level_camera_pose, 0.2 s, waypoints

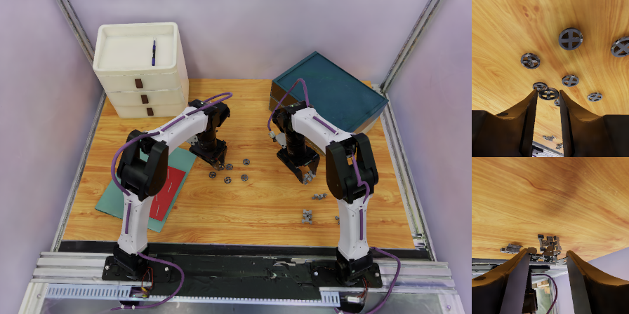R 220 895 457, 22 96 -16, 84 -10 53, 45. L -71 908 505, -3 100 -2, 51 4 86, 24. Camera 957, -1 86 51, 100 1 0
R555724364522596484584490553045 L482727376497600498551504586024

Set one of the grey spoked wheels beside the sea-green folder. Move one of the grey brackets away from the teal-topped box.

R546719356520597485584491554038 L478723369500600501566499575017
